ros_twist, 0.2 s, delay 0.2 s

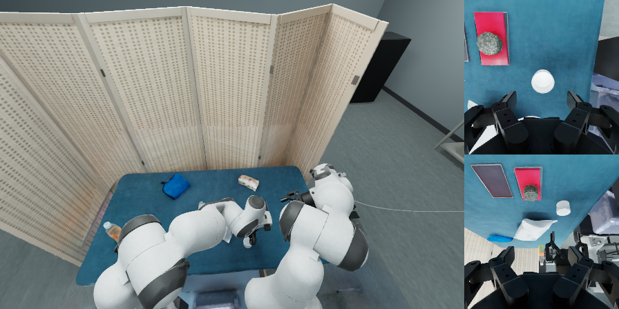R 408 -369 232, -6 82 -57, -100 -7 0, 80. L 312 -184 133, -1 0 -100, -100 -8 1, 75. Camera -83 -70 1144, 70 -2 -71, -2 -100 1

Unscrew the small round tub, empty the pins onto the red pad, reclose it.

finished: true
